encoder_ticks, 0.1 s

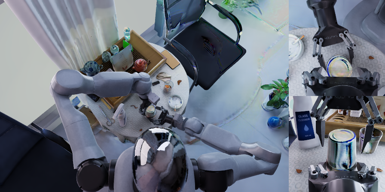R joints -42 32 -36 110 37 -3 -6, 360 -17 35, 43 75 -50, 87 -50 1, 75. L joints 142 68 -89 -98 -29 17 52, 359 -16 84, -17 -18 -97, -70 71 -1, 88. Camera -10 46 1311, 35 -2 -94, -1 -100 2
1571,2410,1637,3297,2468,2009,1985,75,3661,2820,1031,929,1713,2246,2639,88

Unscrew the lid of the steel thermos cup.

1571,2410,1637,3296,2467,2007,1985,58,3663,2825,1032,934,1713,2248,2640,50
